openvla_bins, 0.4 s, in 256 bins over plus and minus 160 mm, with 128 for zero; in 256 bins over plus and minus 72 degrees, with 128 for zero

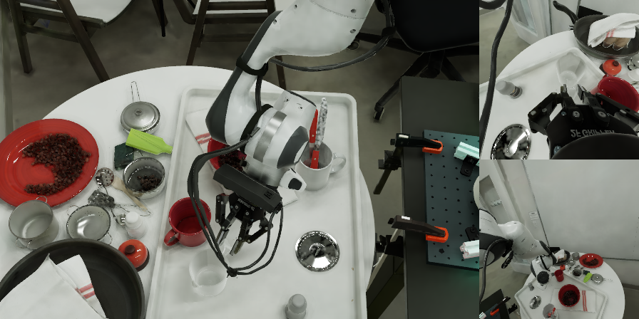R -24 177 1130, -41 87 28, -82 -48 31, 27. Camera 1132, 0 -54 -84

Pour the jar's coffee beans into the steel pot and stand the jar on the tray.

128 128 128 128 128 128 135
